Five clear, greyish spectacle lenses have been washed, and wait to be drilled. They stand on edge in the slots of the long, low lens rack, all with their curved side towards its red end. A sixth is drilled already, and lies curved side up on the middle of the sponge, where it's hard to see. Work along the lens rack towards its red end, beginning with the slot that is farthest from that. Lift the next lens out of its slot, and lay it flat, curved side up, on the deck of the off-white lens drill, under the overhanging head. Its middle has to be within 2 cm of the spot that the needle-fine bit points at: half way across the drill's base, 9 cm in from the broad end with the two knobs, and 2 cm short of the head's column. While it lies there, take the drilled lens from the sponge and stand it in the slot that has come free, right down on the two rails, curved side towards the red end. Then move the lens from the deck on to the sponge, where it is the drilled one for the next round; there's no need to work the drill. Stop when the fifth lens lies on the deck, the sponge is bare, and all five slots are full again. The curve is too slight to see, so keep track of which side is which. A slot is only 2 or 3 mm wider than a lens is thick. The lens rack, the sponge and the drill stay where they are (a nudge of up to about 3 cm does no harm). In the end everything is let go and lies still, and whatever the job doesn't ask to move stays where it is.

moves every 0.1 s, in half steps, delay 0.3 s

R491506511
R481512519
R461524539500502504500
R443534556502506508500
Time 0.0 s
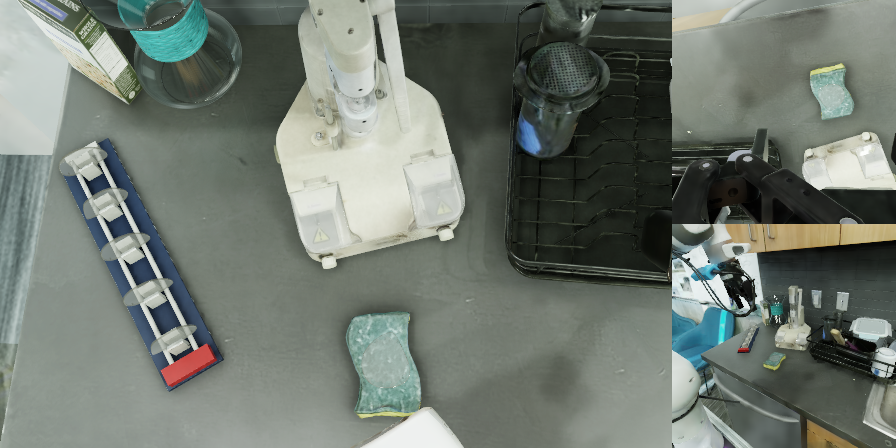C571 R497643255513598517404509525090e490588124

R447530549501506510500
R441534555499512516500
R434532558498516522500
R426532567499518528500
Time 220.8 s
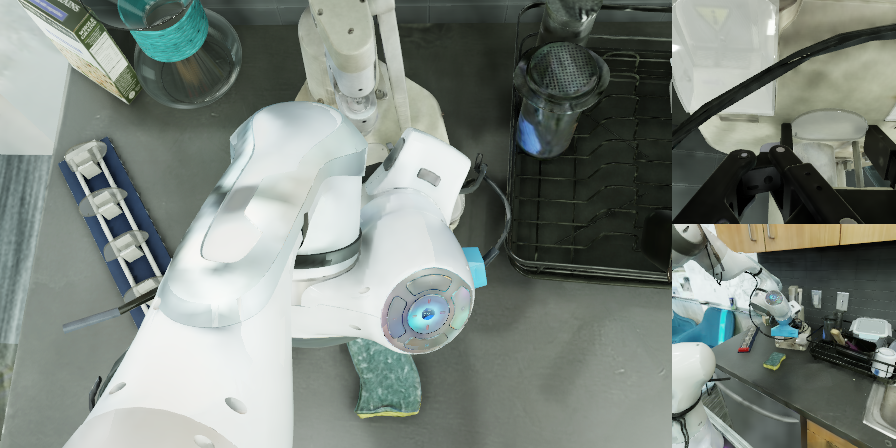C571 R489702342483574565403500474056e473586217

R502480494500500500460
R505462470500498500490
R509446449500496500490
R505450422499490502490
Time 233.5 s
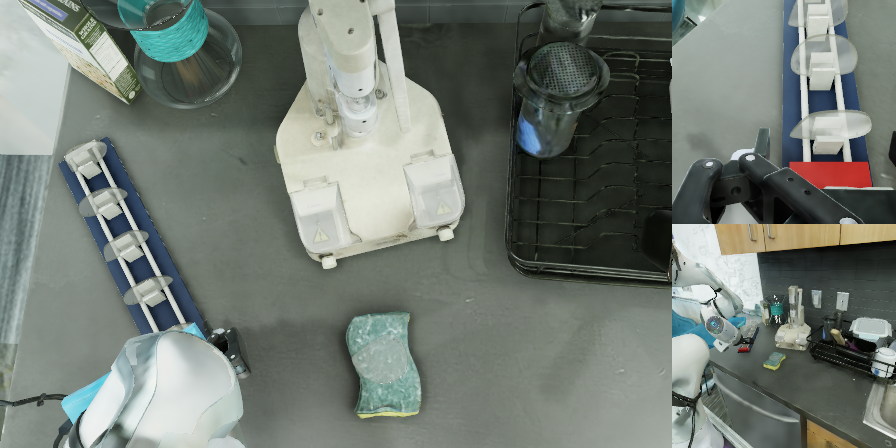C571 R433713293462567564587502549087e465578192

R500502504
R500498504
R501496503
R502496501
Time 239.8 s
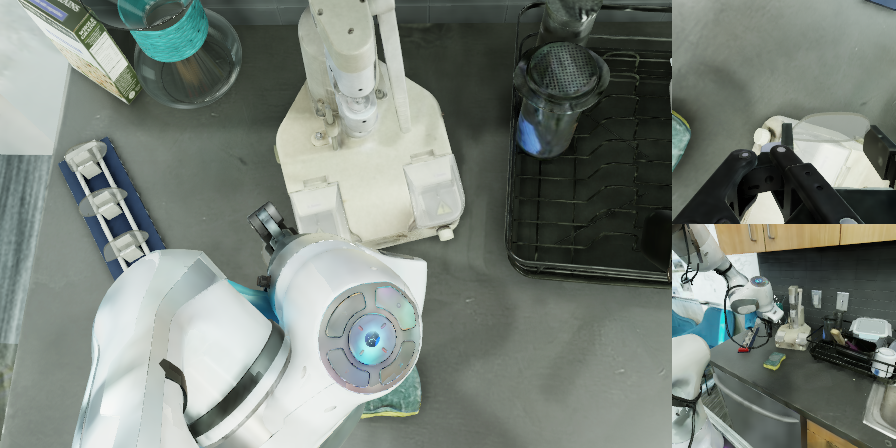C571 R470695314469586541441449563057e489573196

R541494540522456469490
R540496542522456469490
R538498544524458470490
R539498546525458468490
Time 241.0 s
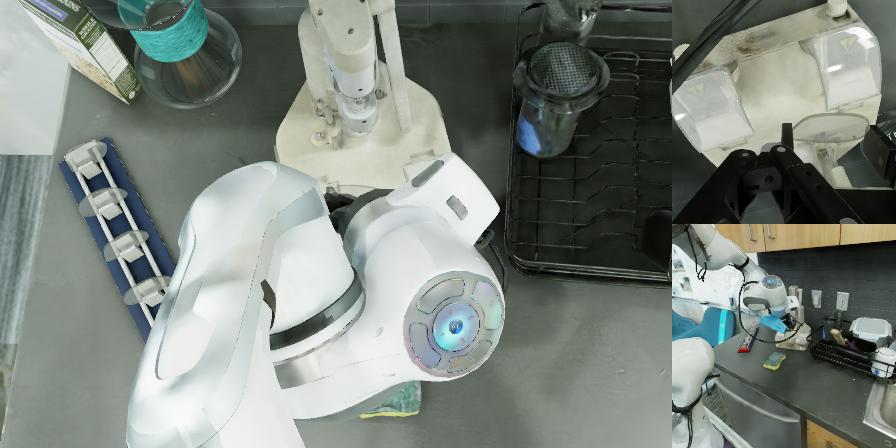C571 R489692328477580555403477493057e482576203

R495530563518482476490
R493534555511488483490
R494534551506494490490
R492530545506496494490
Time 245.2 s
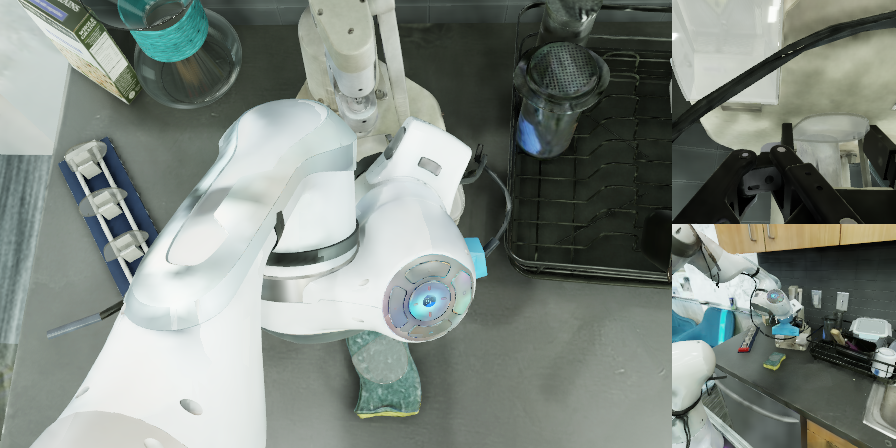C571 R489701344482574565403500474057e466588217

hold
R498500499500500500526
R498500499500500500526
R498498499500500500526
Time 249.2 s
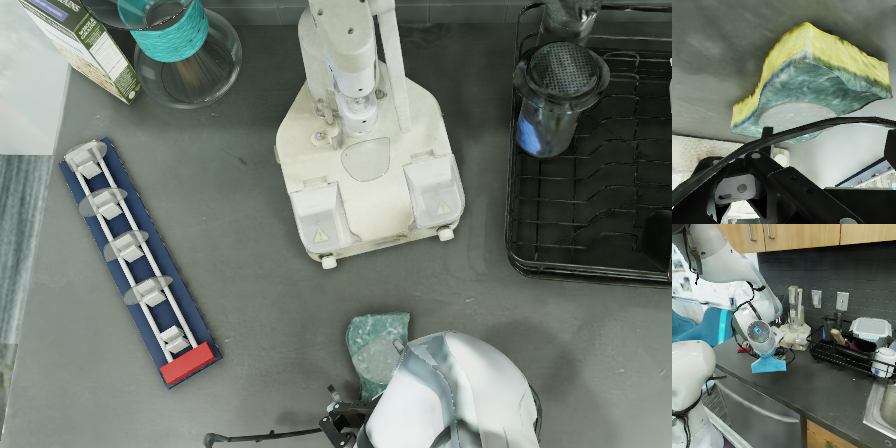C571 R487714285460574555418497444082e505571191

R528506527500506496500
R528504527500506496500
R528504527500508496500
R525504523500506496500
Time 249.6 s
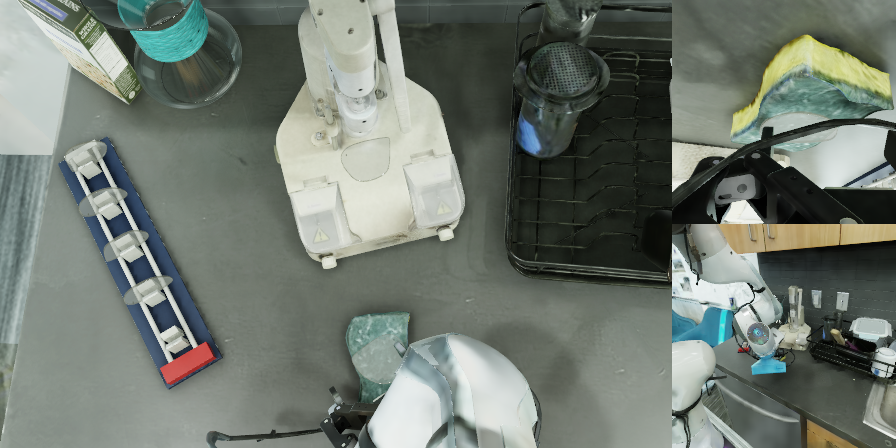C571 R488715285461574555417498444082e503572193

R518506516499506497500
R509508508
R503506502
hold
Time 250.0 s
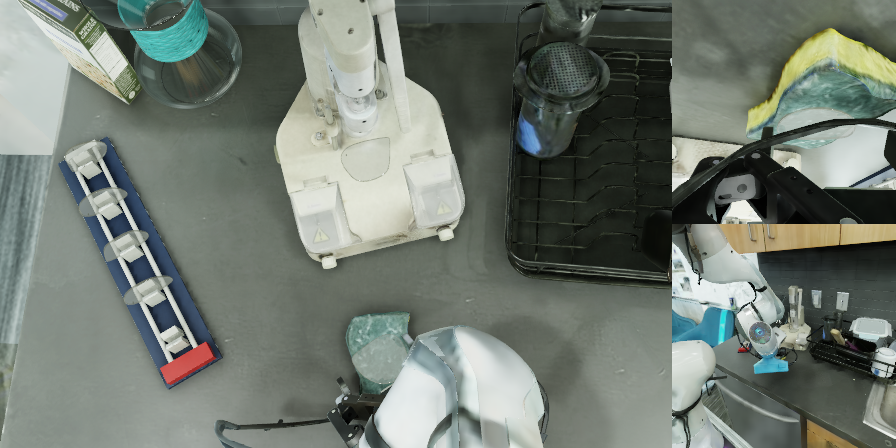C571 R491715288463574556416500445082e501572194

R497498498
R494496498
R494496498
R494496498
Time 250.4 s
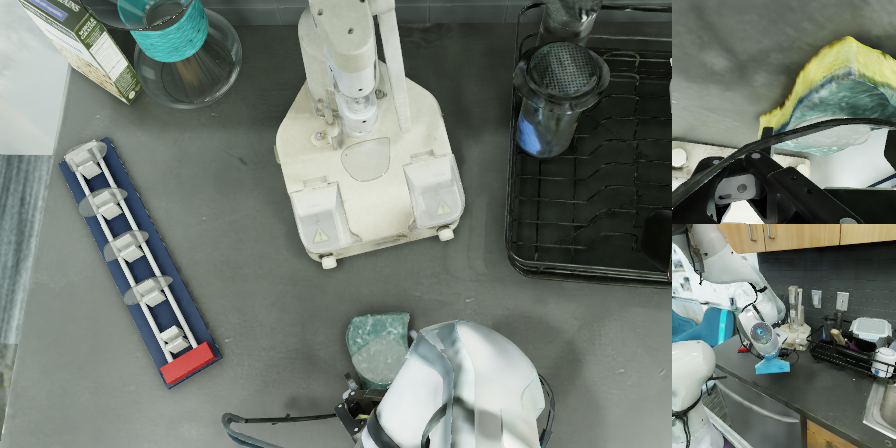C571 R492716289465575556416500446082e499572196

R494496498
R494496498500498500493
R494498498500498500493
R494498498500498500486
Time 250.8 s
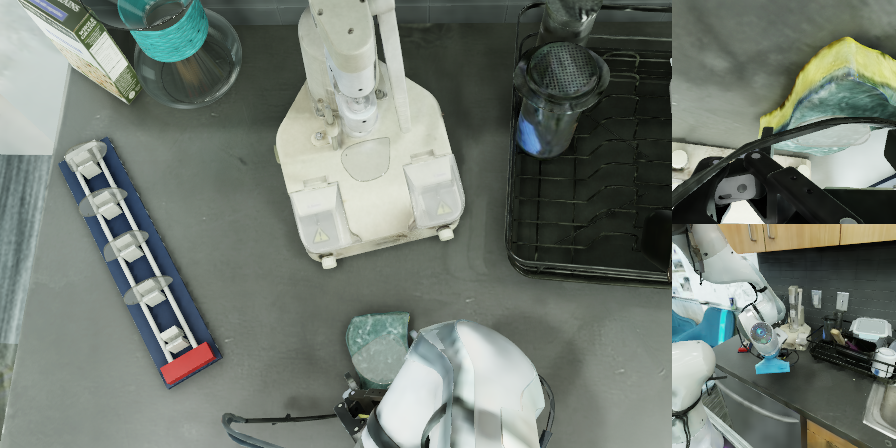C571 R492716289465575556415500447082e499572196

R496498500500500500492
R498498499500500500485
R498498499500500500492
R498498499500500500493
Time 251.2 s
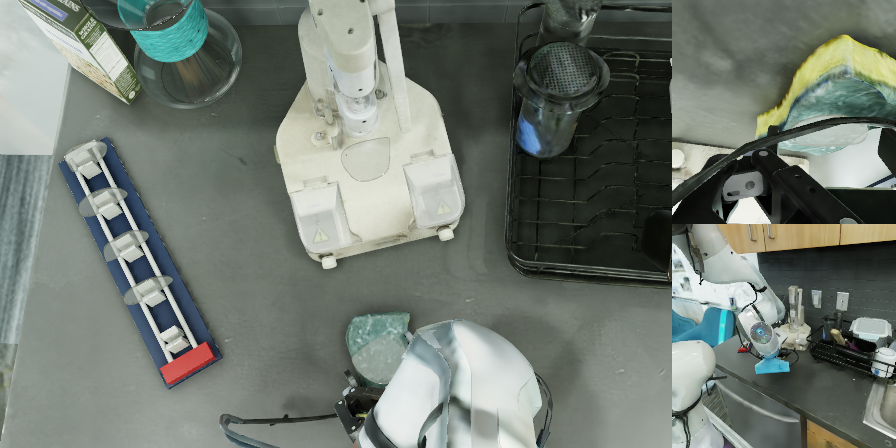C571 R491716289464575556416500446068e499572196

hold
hold
hold
hold
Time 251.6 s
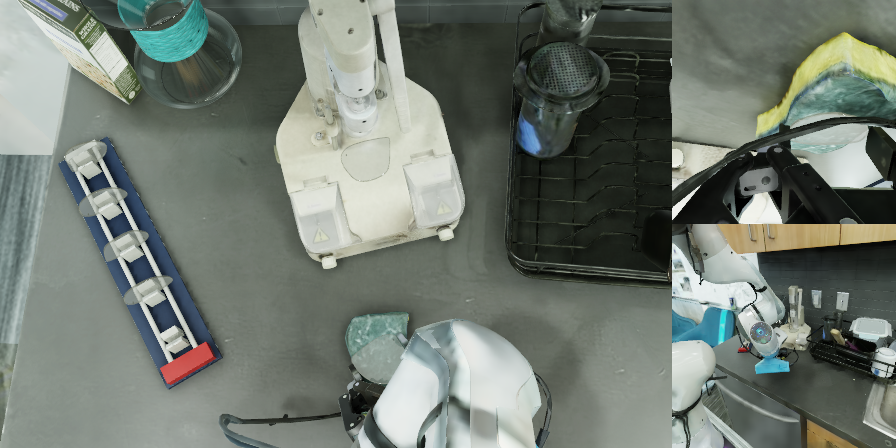C571 R491716289464575556416500446060e499572196

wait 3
R501500498500500500492
R501500498500500500492
R501500498500500500492
R501502498500500500494
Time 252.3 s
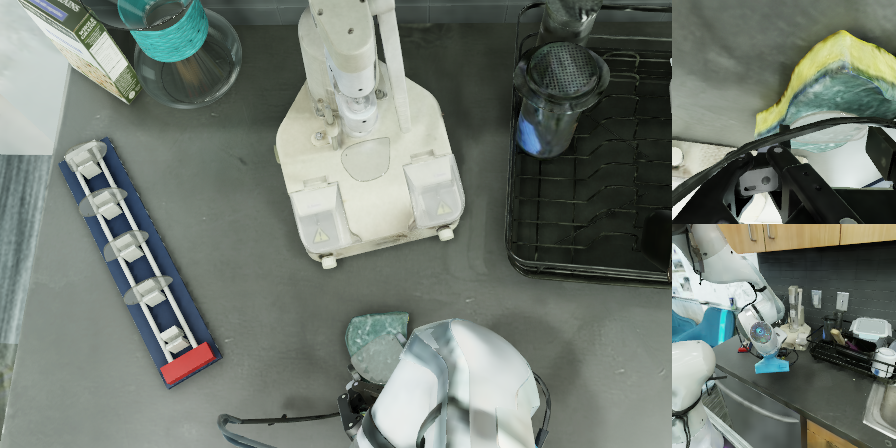C571 R491716289464575556416500446060e499572196

R501502498500500500494
R501502498500500500494
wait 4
R501502498500500500460
hold
hold
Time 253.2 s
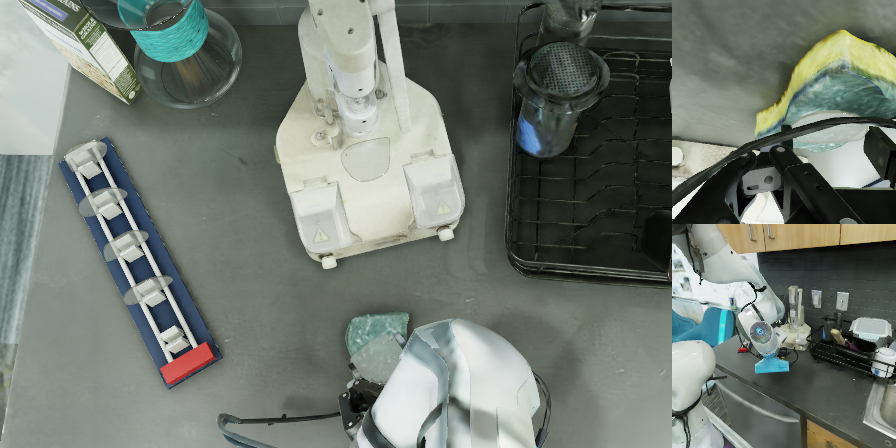C571 R491716289464575556416500446057e499572195

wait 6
R502484501
R502468501
R497440501500502504490
R489414502497504508490
R471418505490512522490
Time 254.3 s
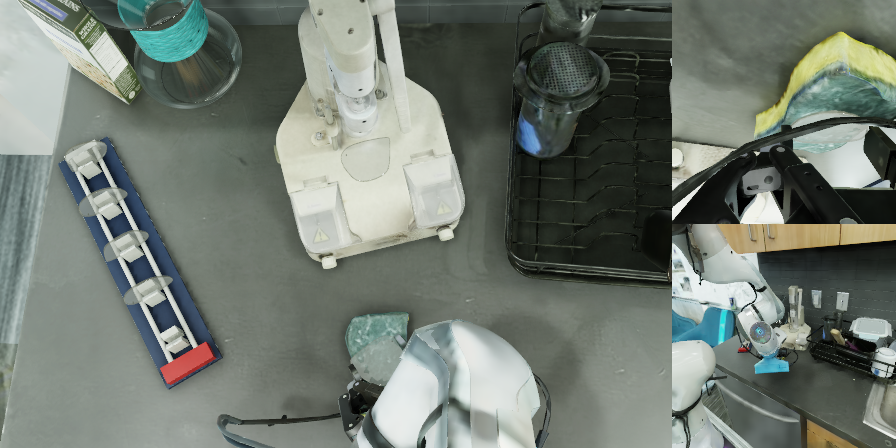C571 R492716288465575556415500447057e501572194

R453430506487520532490
R446454503482526539490
R449476498478528538490
R455490500475530536490
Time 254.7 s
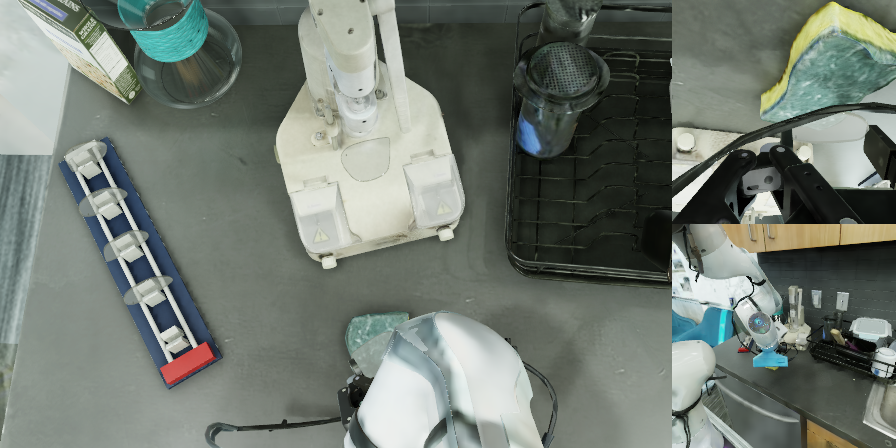C571 R490706289464575555412492453057e510572188

R458494502473530535490e498500503
R462492504474530533490
R462492507474530533490
R460492507474532533490
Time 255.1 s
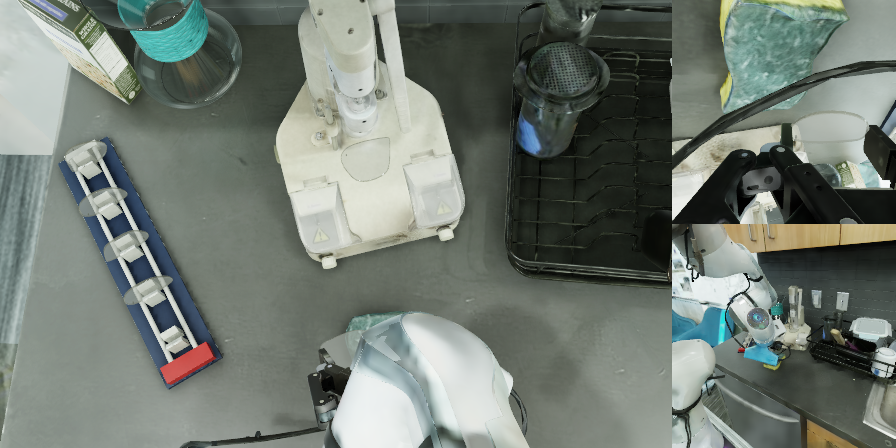C571 R483704289458573553410469471057e515572185

R459492509474532533490
R457492511474532533490
R460492515474532533490
R463492517472534532490
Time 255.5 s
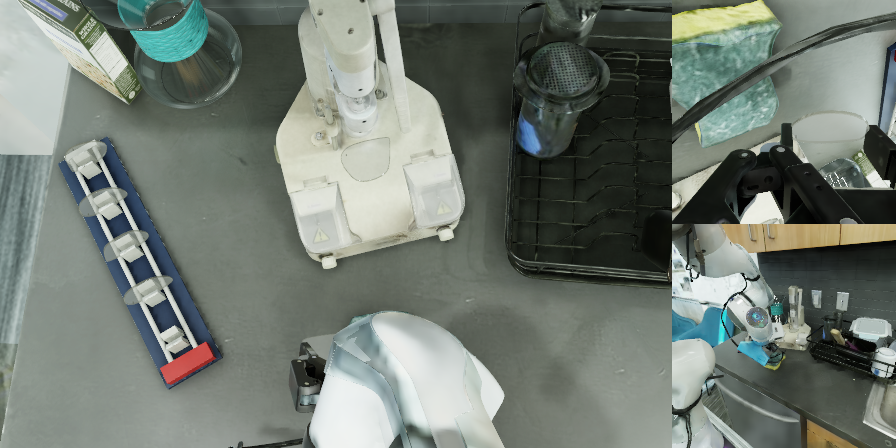C571 R477704288454572551413451492057e515572186

R465492518473536530490
R465492521473536530490
R464492522474538529490
R464494522474540529490
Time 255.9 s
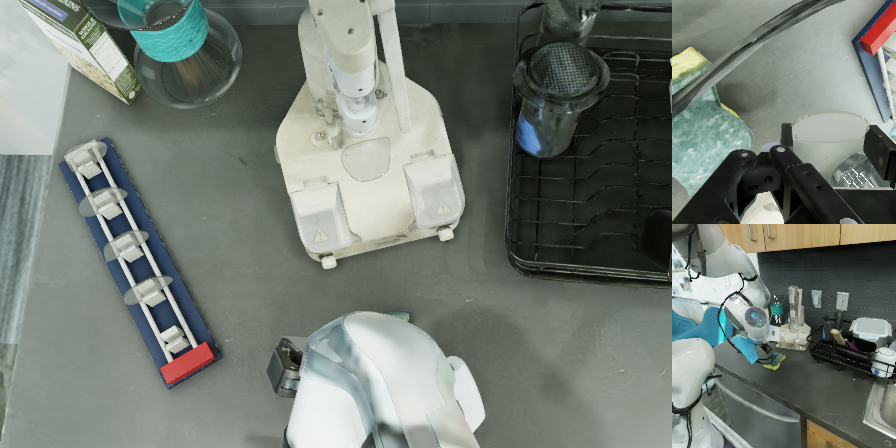C571 R471703288450571550424437515057e515572187

R466496523474540529490
R468498524474540529490
R469500526474540526490
R469500526474540526490
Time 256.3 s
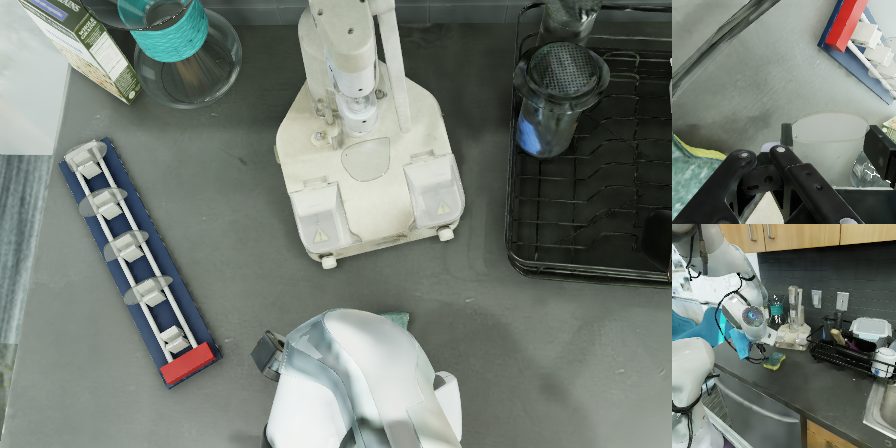C571 R466702288448570550441429537057e514572188

R469502526475540524490
R468502527475542524490e432494518
R468502527475542524490e430494517
R468504527475542524490
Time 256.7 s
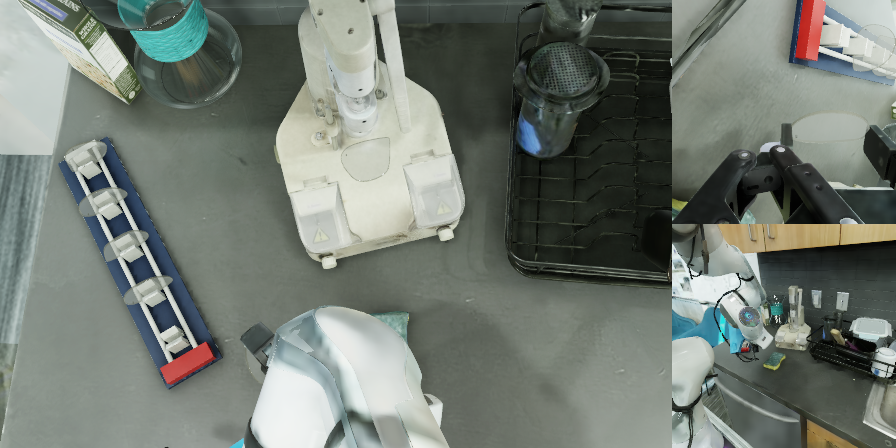C571 R461702288447568550462428557057e512572189

R468504524473542523490
R468504524476542523490
R466504523476542523490
R463504524476540523490
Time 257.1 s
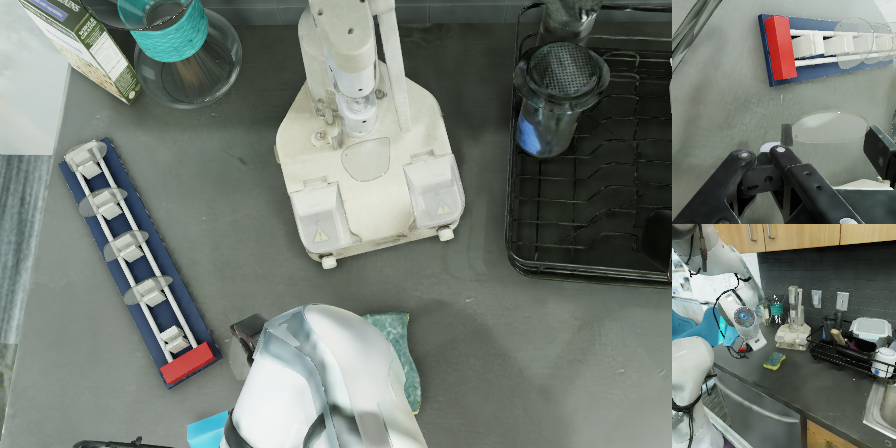C571 R456701289447567553487432573057e508572191

R464504522476540523490
R464504522476542523490
R464506522476542523490
R466506523476542523490
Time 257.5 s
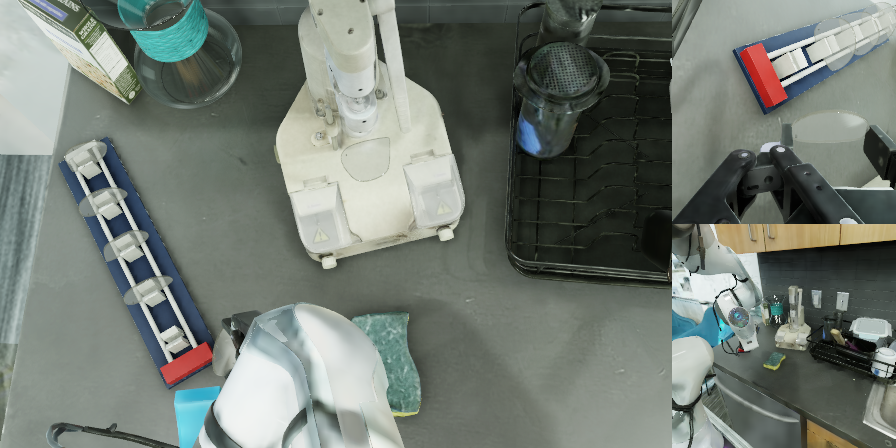C571 R451701289449566555513443581057e504571192

R467506522476544523490
R467506522477544521490
R467508522477544521490
R468508520477544521490
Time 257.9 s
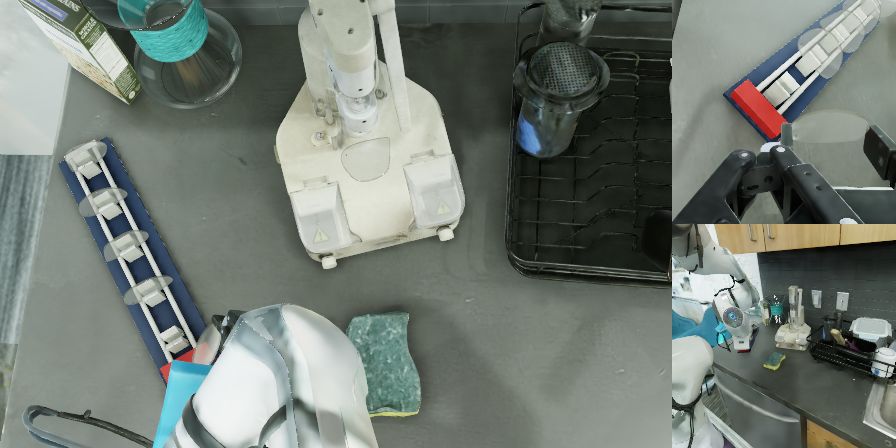C571 R447701290451565557538457582057e500571193

R468508520479544522490
R468508520480544520490
R466508519479544522490
R469510518481538519490
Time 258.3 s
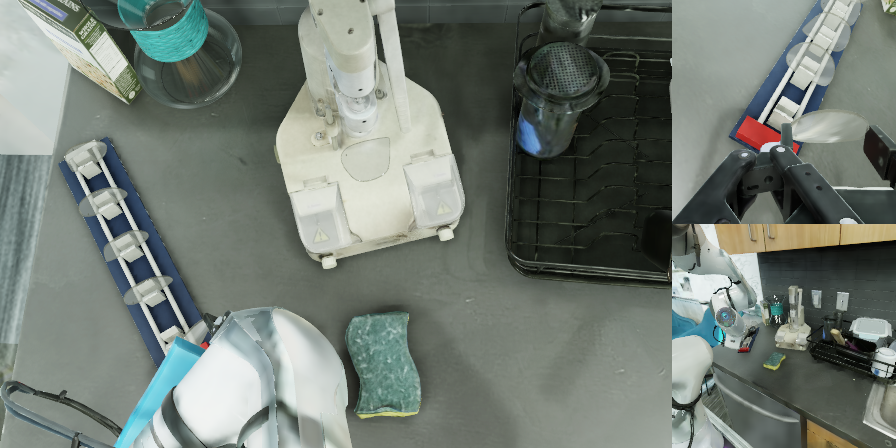C571 R442701291454565561561474575057e496572193

R471510519483532515490
R471512519488528511490
R472512518490526508490
R473514516491522506490
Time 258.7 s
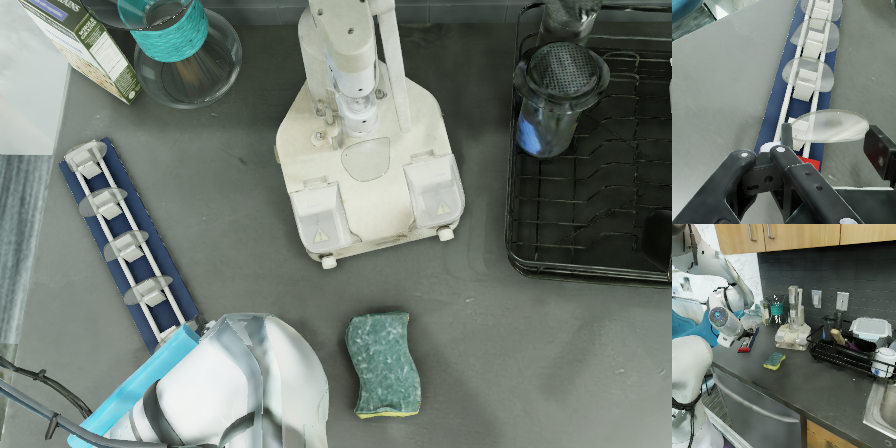C571 R438701291458565563577490563057e491572194

R475512517492520505490
R481514519496516502490
R486514522498514499490
R495516523501512498490e400520474
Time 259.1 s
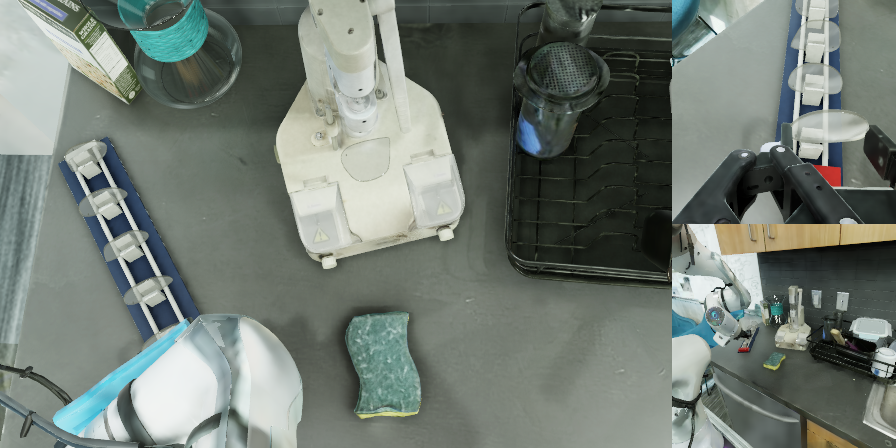C571 R434702291459566563583499555057e486572194

R498512525502510497490e409518472
R497508524505504496490
R495502523506500494490
R498498522505498496490
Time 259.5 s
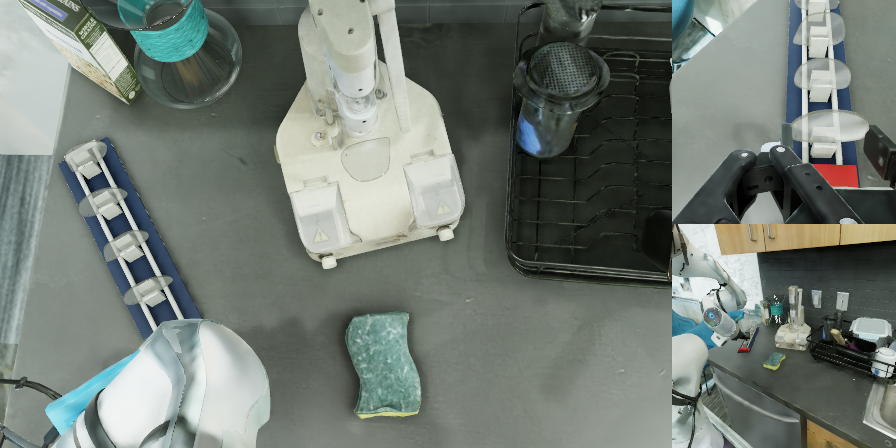C571 R433704291462567563587503550057e479573192

R498494522505498496490
R498492522504498498490
R495494518
R495498511
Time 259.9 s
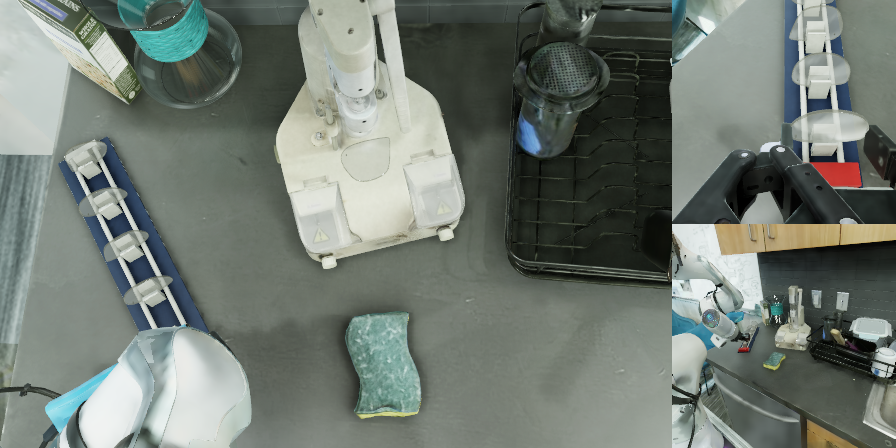C571 R433706291463568564587501549057e474574191

R497502505
hold
hold
hold
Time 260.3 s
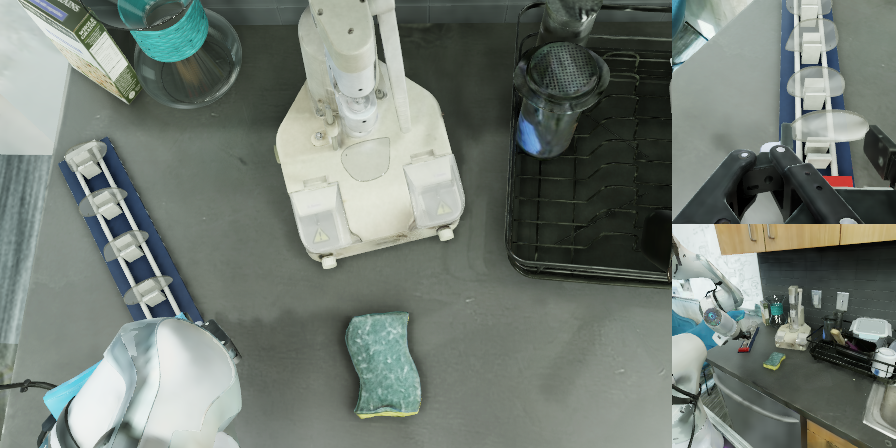C571 R433704294463567565587500549057e472575190

hold
hold
hold
hold
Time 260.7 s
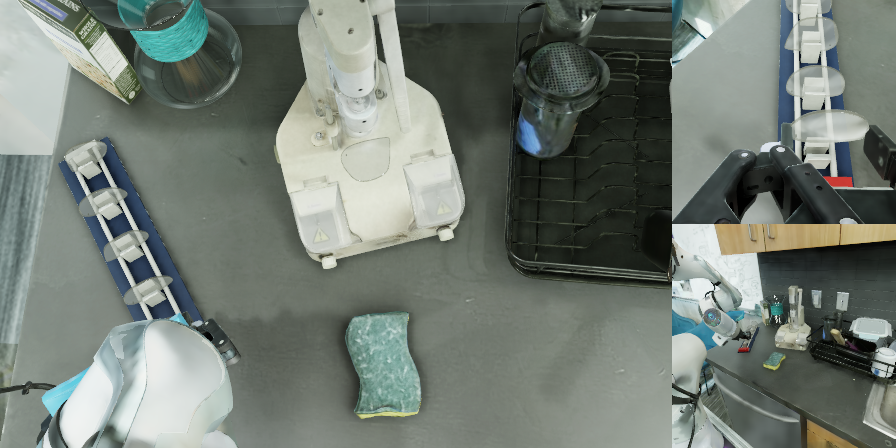C571 R433705294464567565587499549057e470575190

hold
hold
hold
hold
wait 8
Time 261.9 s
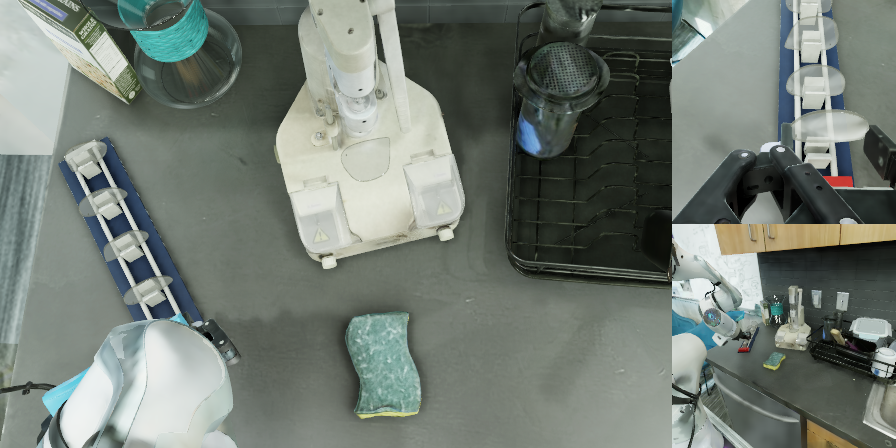C571 R433705294464567565587499549057e470575190

hold
hold
hold
hold
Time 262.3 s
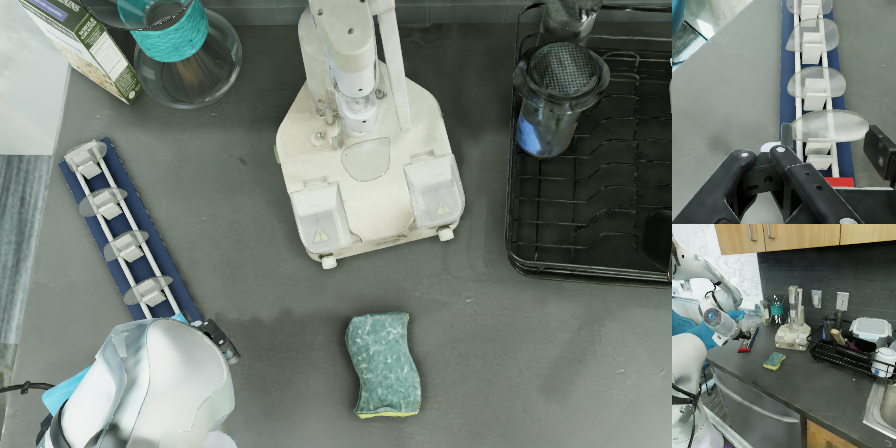C571 R432705294463567565587500549057e471575190

hold
R502512494
R503522492
R503530492
R502534497e431524477
R504534500e419528471
R507530504
